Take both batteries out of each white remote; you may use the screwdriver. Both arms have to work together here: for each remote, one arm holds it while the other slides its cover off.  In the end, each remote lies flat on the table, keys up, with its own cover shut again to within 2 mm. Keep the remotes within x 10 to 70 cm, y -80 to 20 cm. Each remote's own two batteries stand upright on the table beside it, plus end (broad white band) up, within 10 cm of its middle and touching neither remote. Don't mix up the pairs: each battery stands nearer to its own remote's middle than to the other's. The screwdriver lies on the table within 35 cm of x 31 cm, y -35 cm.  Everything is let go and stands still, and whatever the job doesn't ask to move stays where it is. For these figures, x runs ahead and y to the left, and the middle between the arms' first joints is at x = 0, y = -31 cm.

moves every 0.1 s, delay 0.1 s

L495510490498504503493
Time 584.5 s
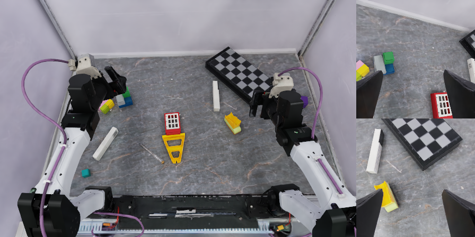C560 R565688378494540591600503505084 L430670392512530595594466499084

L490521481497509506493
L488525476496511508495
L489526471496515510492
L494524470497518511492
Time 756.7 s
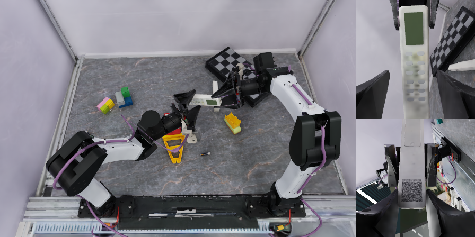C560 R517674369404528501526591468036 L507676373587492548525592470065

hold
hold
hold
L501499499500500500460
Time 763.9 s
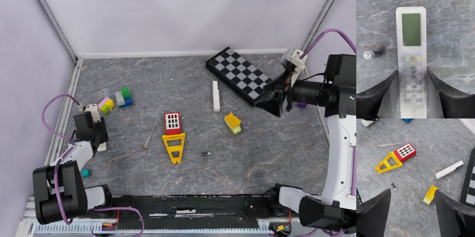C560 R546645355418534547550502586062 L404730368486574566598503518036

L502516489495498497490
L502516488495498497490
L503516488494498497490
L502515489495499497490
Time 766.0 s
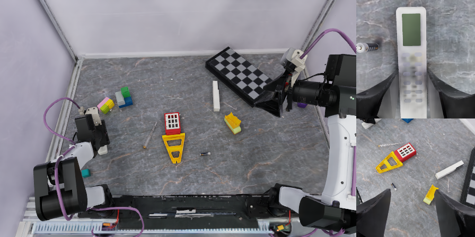C560 R546645354418534547550502586062 L404734365486576563598501520036

L500502498
L500501498499501500490
L501500499
L501500499500502500519
L502500499500502500519
L501500499500502500518
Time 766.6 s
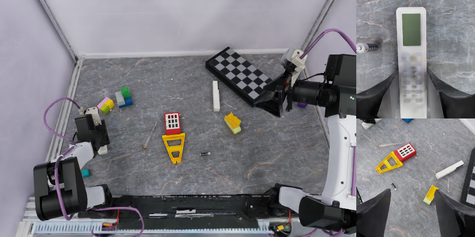C560 R546645354418534547550502586062 L404734366486576563598501520044

hold
hold
hold
hold
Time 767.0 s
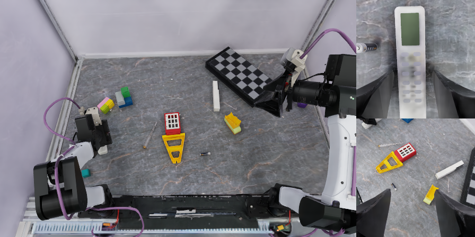C560 R546645354418534547550502586062 L404734366487576563598500520054

L500493499503501502500
L500487499506501502500
L499472500506500502500
L499460502505500502500
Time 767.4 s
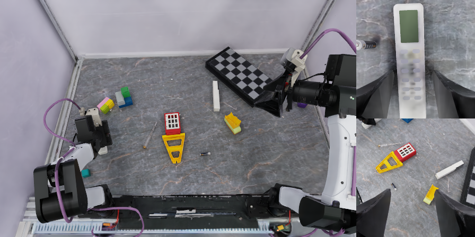C560 R546645354418534547550502586062 L405733365487575565598500519054

L512461501500505503500
L526464500497509505500
L531474496495511505500
L535483490492511507500
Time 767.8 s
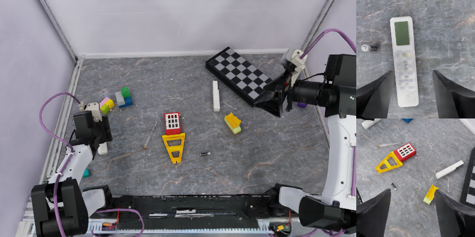C560 R546645354418534547550502586062 L410723366491573567599502512054

L533487489492510508500
L536486491493510508500
L537486493494511508500
L535487493494511509500
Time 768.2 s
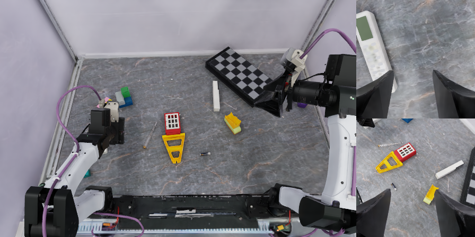C560 R546645354418534547550502586062 L424720362499579562599508492054

L528490495495508508500
L530492495494509508500
L531491495494510509500
L527490497496508508500
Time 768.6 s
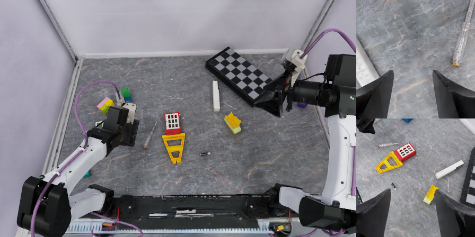C560 R546645354418534547550502586062 L436719360503583556596513476054

L530490497496510508500
L530492496495511508500
L526492498496509507500
L530493497495511508500
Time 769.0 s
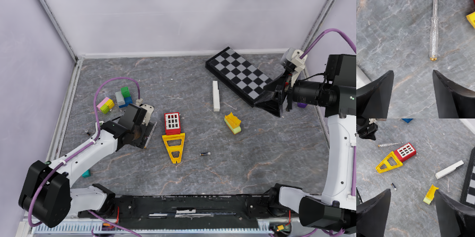C560 R546645354418534547550502586062 L447719358505587549590517459054

L532494496495512509500
L529494497496511508500
L531495496496512508500
L531495495495514509500
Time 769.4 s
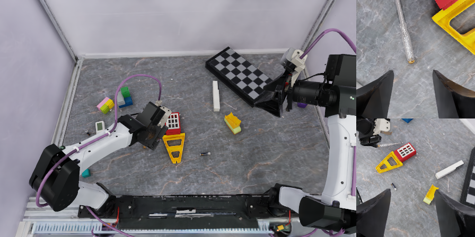C560 R546645354418534547550502586062 L458719356507591542582519446054

L527494497496512508500
L532496496495515508500
L532497494494516509500
L526496496496514507500
